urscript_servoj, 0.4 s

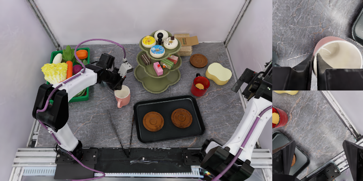R joints -37 60 70 -58 0 0, 206 -455 253, 54 -38 -75, -59 -81 -1, 92. L joints -23 100 70 -32 19 26, 346 108 96, 29 -48 -83, -82 -57 4, 6. Camera -167 -26 940, 50 5 -86, 2 -100 -5
servoj([-0.6501, 1.0505, 1.2205, -1.0194, -0.0058, -0.0087]) # right
rq_move(1) # right
servoj([-0.4095, 1.7404, 1.2188, -0.5525, 0.3307, 0.4591]) # left
rq_move(237) # left

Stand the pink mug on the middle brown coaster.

rq_move(0) # right
servoj([-0.4113, 1.7054, 1.3927, -0.7074, 0.3331, 0.4557]) # left
rq_move(255) # left
